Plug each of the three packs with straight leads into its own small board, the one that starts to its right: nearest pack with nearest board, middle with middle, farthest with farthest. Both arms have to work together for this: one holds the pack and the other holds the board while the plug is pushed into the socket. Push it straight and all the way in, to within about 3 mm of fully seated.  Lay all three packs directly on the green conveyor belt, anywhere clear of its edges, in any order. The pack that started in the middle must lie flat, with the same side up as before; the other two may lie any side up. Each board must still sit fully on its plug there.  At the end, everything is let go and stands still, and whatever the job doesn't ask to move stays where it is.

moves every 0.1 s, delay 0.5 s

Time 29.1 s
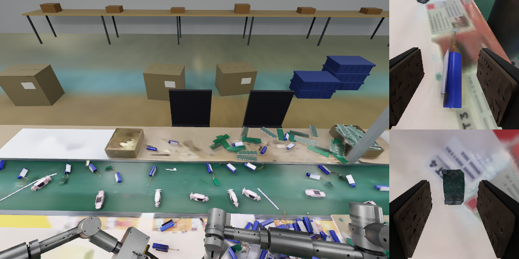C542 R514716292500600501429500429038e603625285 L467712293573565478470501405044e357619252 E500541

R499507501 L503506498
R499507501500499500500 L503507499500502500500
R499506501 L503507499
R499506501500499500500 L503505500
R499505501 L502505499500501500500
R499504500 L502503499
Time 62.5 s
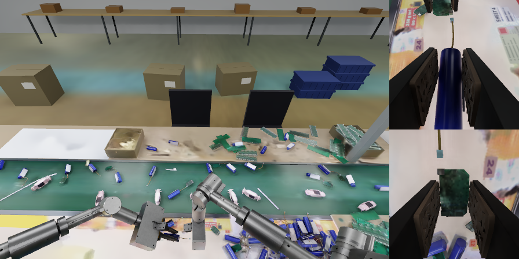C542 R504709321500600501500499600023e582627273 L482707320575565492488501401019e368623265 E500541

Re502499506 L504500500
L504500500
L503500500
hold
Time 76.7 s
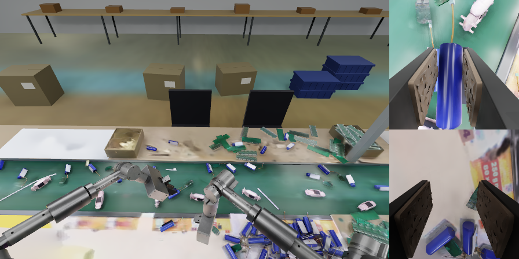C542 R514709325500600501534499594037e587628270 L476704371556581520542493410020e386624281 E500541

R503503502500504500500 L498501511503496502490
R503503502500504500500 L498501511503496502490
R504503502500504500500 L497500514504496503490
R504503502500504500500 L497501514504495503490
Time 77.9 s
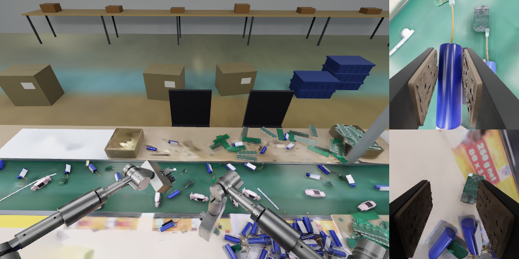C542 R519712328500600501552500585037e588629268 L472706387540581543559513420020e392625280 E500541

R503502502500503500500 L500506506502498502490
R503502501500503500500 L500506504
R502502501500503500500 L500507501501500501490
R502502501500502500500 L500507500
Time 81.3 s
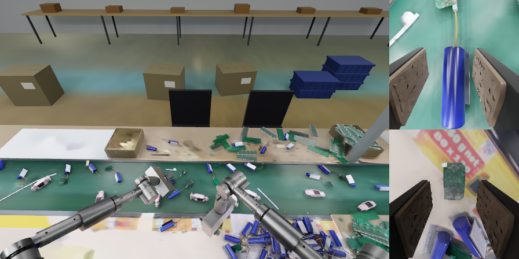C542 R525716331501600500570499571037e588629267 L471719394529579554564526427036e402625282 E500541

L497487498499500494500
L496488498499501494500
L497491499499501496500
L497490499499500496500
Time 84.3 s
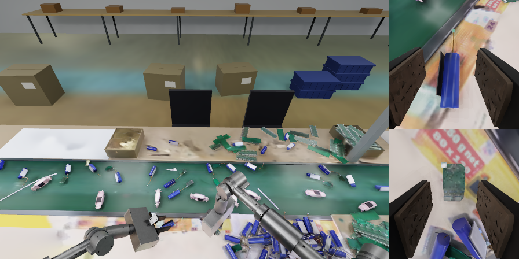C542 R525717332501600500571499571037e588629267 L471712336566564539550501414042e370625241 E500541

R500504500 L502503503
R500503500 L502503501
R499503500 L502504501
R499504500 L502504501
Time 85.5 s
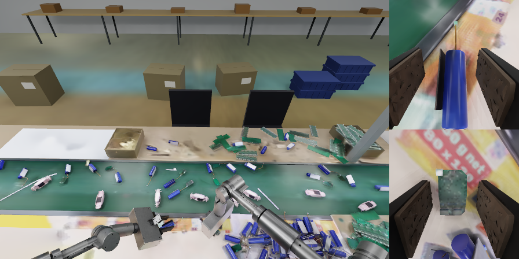C542 R525723332501600500571499570037e587629268 L473718338567565537548501412043e371625249 E500541

R499500500500500501486 L500500501500500500460
R500500500500500500495 L500500500500500500477
L500500500500500500479
L500500500500500500479
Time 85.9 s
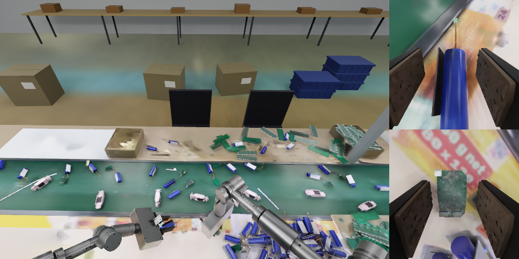C542 R525724332501600500571499570037e587629268 L474720338567565537548501412043e371625250 E500541

L500500500500500500479
hold
hold
hold
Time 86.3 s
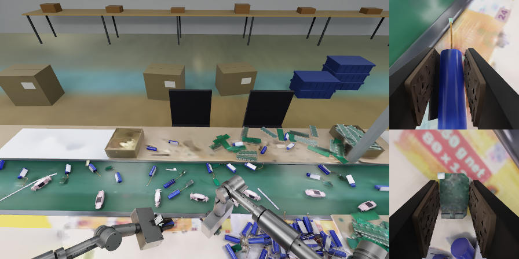C542 R524724333500600501571499570024e587629268 L474720339567564537548501412022e372625250 E500541

hold
hold
R500500500
R500499499500500500506
R500500499500500500506
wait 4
R500500500500500500493
R500500500500500500493
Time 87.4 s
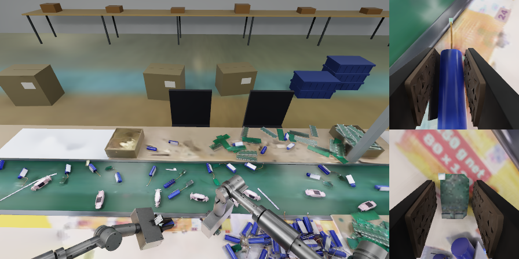C542 R524723333500600501571499570030e587629268 L474720339567564537548501412022e372625250 E500541

hold
hold
hold
hold
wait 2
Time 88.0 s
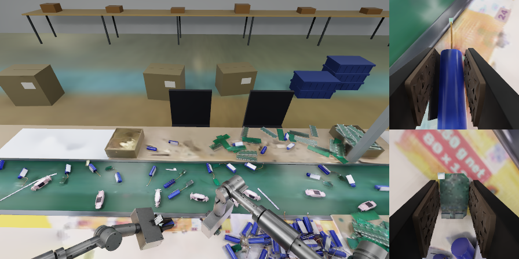C542 R524723333500600501571499570024e587629268 L474720339567564537548501412022e372625250 E500541

hold
hold
R500500500500500500513
R500500501500500500513
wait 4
R501500499
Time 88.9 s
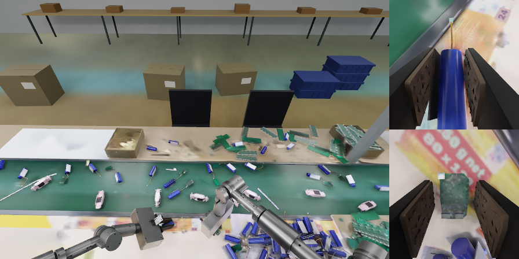C542 R524723333500600501571499570035e587629268 L474720339567564537548501412022e372625250 E500541

R501500498
R501501499
R501502500
R500501500500500500486
R500500500500500500486
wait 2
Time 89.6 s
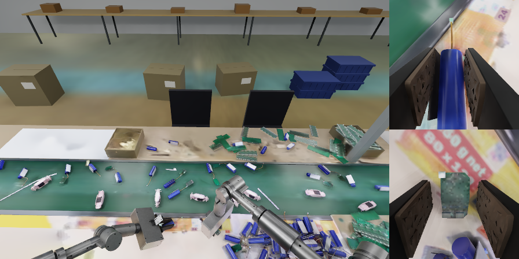C542 R524723332500600501571500570037e587629268 L474720339567564537548501412022e372625250 E500541

hold
hold
hold
hold
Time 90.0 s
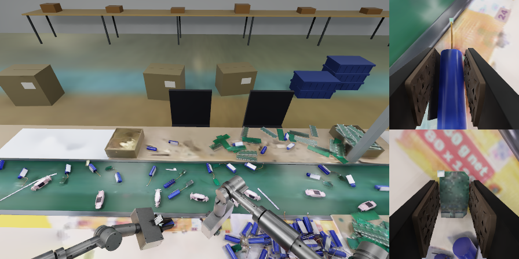C542 R524724332500600500571500570024e587629268 L474720339567564537548501412022e372625250 E500541

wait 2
R499494500500498500500 L501496500
R500488499500497500500 L500492500
R500486499500497500500 L500490500
R500487500500496500500 L500492499
R500493500 L500495500
R498494499500496500500 L501493498500502500490
R495492498500492500500 L502489496500503501490
R494491498500491500500 L503487496500504501490
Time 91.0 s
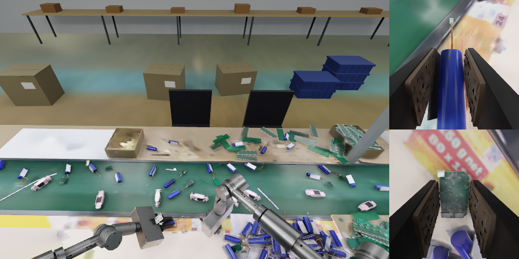C542 R524720332500600501569499572024e588629268 L475718339567564537548501412022e372626249 E500541

R497494499500493500500 L502492497
R495495498500491500500 L503494494499505501490
R493495497500488500500 L505494490499508502490
R493496498500490500500 L505495493499506501490
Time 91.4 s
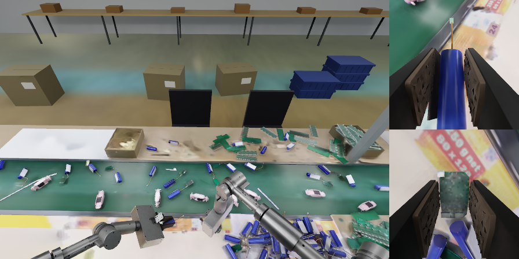C542 R524717332500600501564499577024e589629268 L476714338568564536546501411022e371625248 E500541

R493496498500489500500 L505496492499507501490
R492496497500487500500 L506496490500509502490
R494498498500490500500 L505496493500506502490
R494498498500491500500 L505497494499506502490
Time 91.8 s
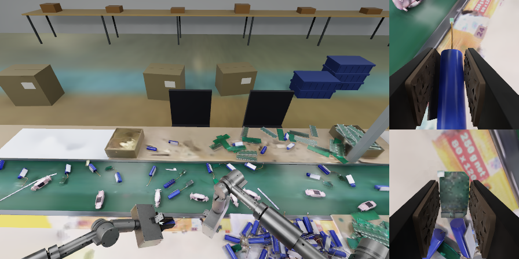C542 R522714331500600501553499585024e589629269 L477711335569566530540500408022e369624249 E500541

R493497498500490500500 L505497492499507501490
R493497498500490500500 L505497493500506501490
R496498498500494500500 L503498496500504501490
R497498498500495500500 L503498496500504501490
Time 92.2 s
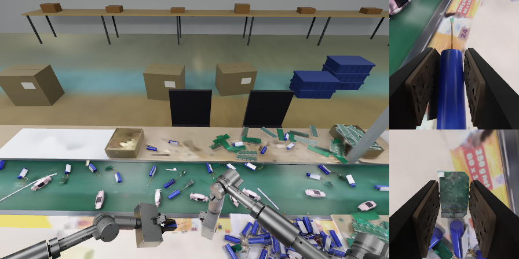C542 R519712330500600501537499593024e589628271 L479709331570568522530500405022e366623254 E500541

R495498498500492500500 L503498495500504501490
R495498499500492500500 L503498495500505501490
R496498499500494500500 L503498495500505501490
R497499498500495500500 L502498496500503501490
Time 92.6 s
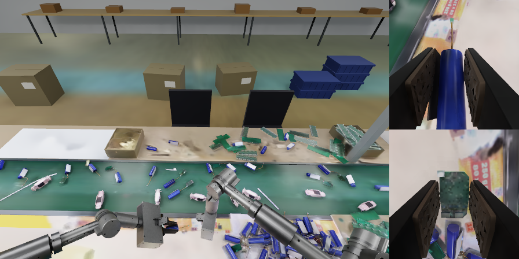C542 R516711329500600501524499597024e588628273 L481708328570569515521500402022e365622258 E500541

R496499499500495500500 L503499497500502501490
R496499499500495500500 L503499497500503501490
R497498499500495500500 L503498497
R497498499500494500500 L504498497500502500490
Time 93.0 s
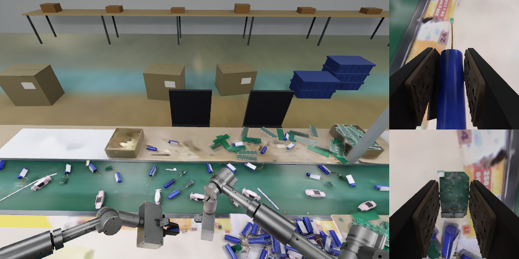C542 R514710328500600501513499599024e588627274 L483707326570571511515500401022e365622261 E500541

R496499498500494500500 L503499497499503501490
R497499498500496500500 L503499498500503501490
R498499499500497500500 L504499499
R498499499500497500500 L504500499
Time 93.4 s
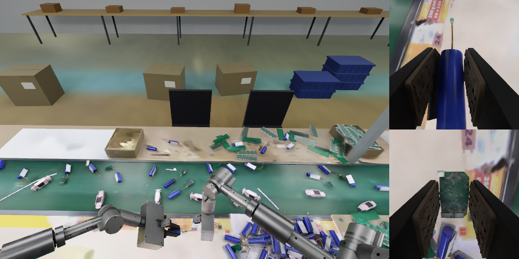C542 R513710328500600501506499600024e587627275 L484706325569571508511500401022e365622263 E500541

R498499499500497500500 L504500500
R498500499500497500500e501499506 L504500500499501500490
R498500499500497500500e501498506 L505500500
R498499500 L504499500
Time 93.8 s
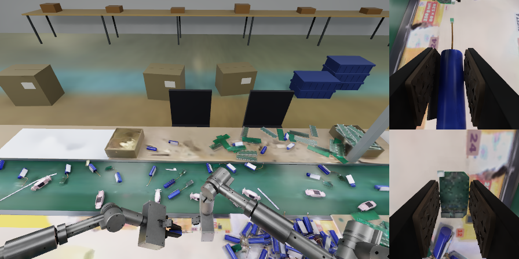C542 R512709327500600501498499600024e587627276 L485705323569572505507500400022e366622265 E500541

hold
hold
hold
hold
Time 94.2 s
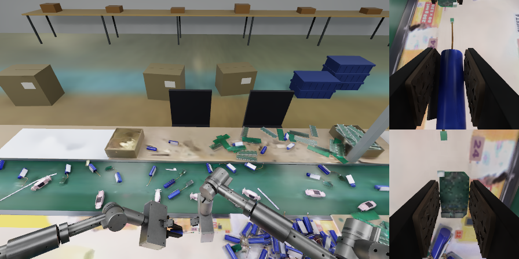C542 R510709327500600501493499600024e587626277 L486706324569572504506500400022e366622266 E500541

R500500500500499500495 L503500500
R500500500500499500495 L506499500499500500490
R500500500500500500495 L506499499
R500500500500500500508 L506499500
L506499501
L505500501
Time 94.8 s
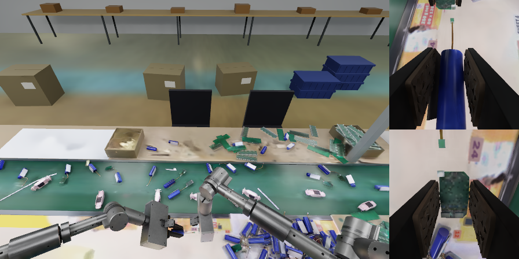C542 R510708327500600501492499600024e587626278 L487706323569572504506500400022e367622266 E500541

L505500501
L504500500
L505499500
L505499501
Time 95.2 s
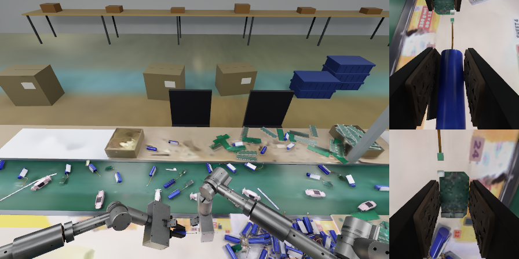C542 R510709327500600501492499600023e587626278 L489705323569573503506499400022e369623267 E500541

L505499501
L504500500
L503499500
L502499500
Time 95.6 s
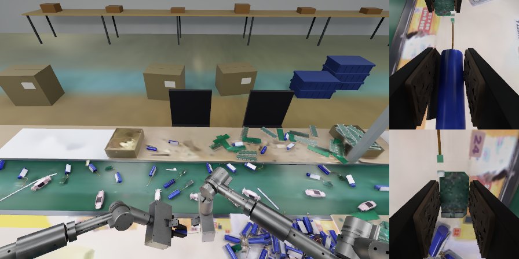C542 R512709327501600501492499600023e588626278 L491706324568573503506499400022e370623268 E500541

L499500500
L497499500
L497499500
L497500500
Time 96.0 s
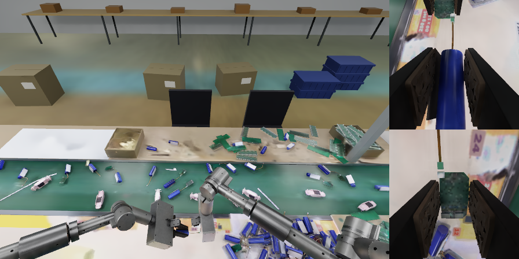C542 R512709327501600501491499600023e588626278 L492706324568573503506499400022e371623268 E500541

L497500500
L498500500
hold
hold
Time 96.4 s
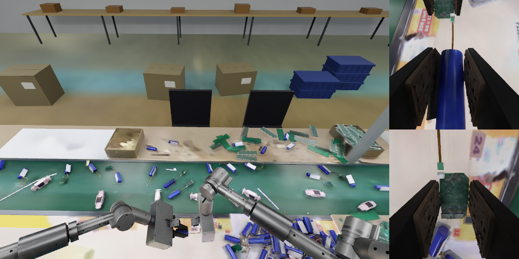C542 R511709327501600501491499600023e588626278 L492706323568573503506499400022e371623268 E500541

hold
R501501500500500500514
R501501500500500500514
hold
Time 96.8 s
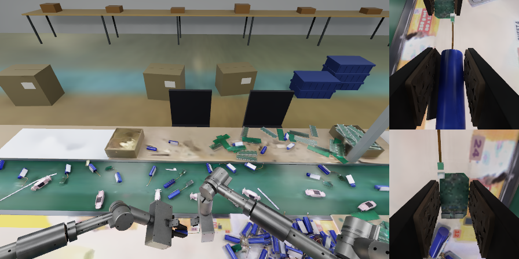C542 R511709327500600501491499600023e588626278 L491705323568573503505499400022e370623268 E500541

hold
hold
hold
R502493500
R505487501
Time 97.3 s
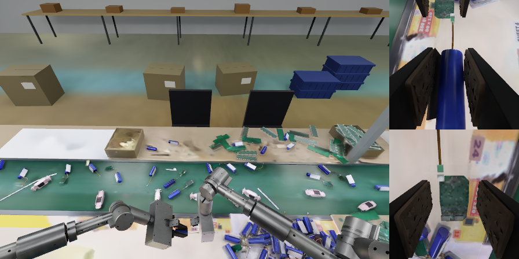C542 R510709327500600501491499600037e588626278 L491705323569573503506499400022e370623268 E500541

R505487501
R505490501
R502495500
hold
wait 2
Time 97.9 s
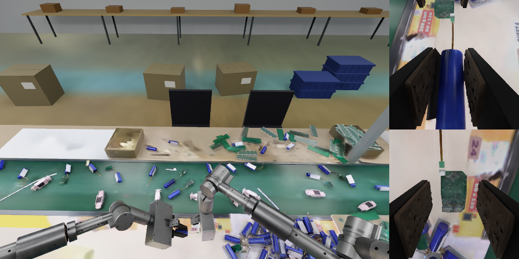C542 R511705327500600501491499600037e589626278 L491705323569573503506499400022e370623268 E500541

L492501509499498500490e498499500
L470504532499490498490e490498495
L439507558499481497490e481496487
L408508575500474496490e474493481
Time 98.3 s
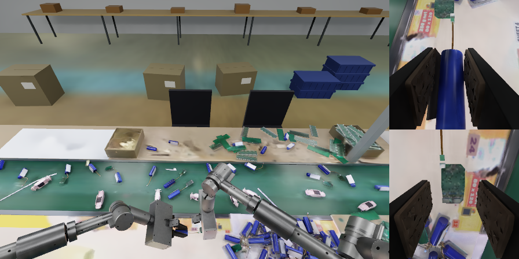C542 R512703327500600502491498600037e590626279 L491705323569573503506499400022e370623267 E500541

L385506580502470496490e471491478
L370503575503468497490e472490477
L370499560504470498490e476490478
L390497541503476499490e481491482
L430497523502485500490e489494489
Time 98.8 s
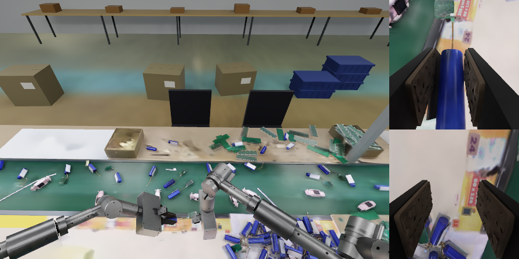C542 R512703327500600501491499600037e590626279 L474706341570570516525497403022e365622264 E500541

L473499507501495500490e496498496
L496500500
hold
hold
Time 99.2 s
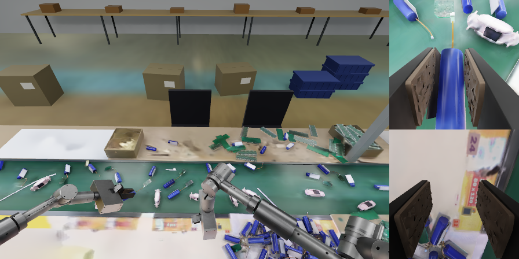C542 R512703327500600501491499600037e590626279 L420707371558565549564500423022e354618255 E500541

hold
L500506500
L500511500
L500511500
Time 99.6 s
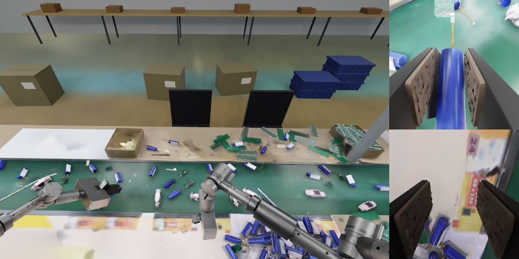C542 R512703327500600501491499600037e590626279 L408706375554564555571501429022e352617253 E500541

L501509501
L500509500
L500507500
L500506500
L501507500
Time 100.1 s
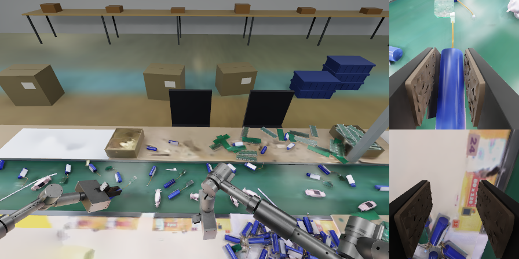C542 R512703327500600501491499600037e590626279 L408710374554565554570501429022e353617254 E500541

L501506501
L501505501
L500505500
L500504500
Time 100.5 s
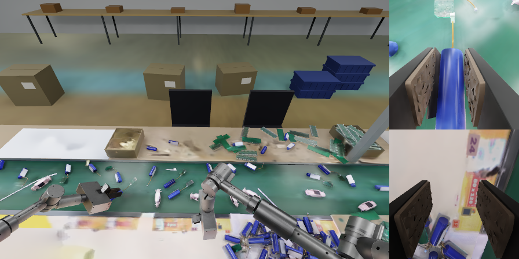C542 R512703327500600501491499600037e590626279 L407713374554565554570501429022e355618255 E500541

L500504500
L500504500
L500504501
L501504501
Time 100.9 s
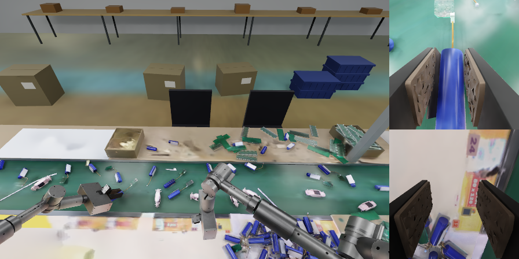C542 R512703327500600501491499600037e590626279 L408716374554565554570501429022e357619255 E500541

L501504500
L500504500
L500504500
L501505500
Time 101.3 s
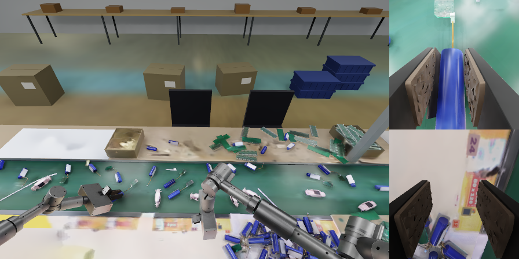C542 R512703327500600501491499600037e590626279 L407717374554565554570501429022e358620256 E500541

L501503500
hold
hold
hold
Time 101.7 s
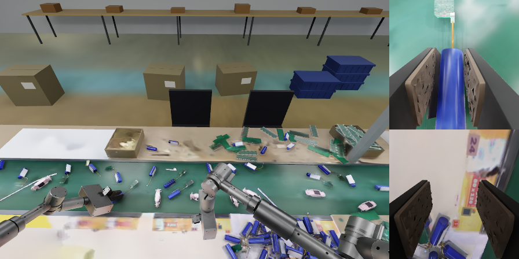C542 R512703327500600501491499600037e590626279 L407719374554565554570501429022e359620257 E500541

hold
L500501500500500500522
L500501500500500500522
L500500501500500500513
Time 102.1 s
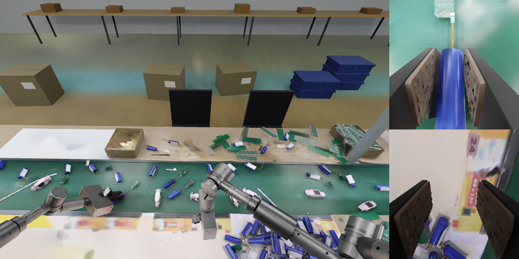C542 R512703327500600501491499600037e590626279 L407720374554565554571501429022e360621257 E500541

hold
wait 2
L499494499
L498488498
L498487497
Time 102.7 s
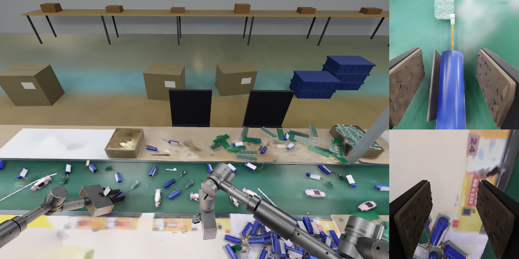C542 R512703327500600501491499600037e590626279 L408720374554565554570501429043e359621257 E500541

L497488497
L497488498
L497490498
L497490498
L498488498
L498487498
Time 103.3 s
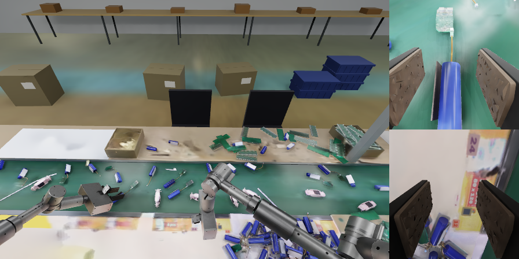C542 R512703327500600501491499600037e590626279 L408715374554564554571500429043e357619255 E500541

L497487498
L497488497
L498487498
L498493498
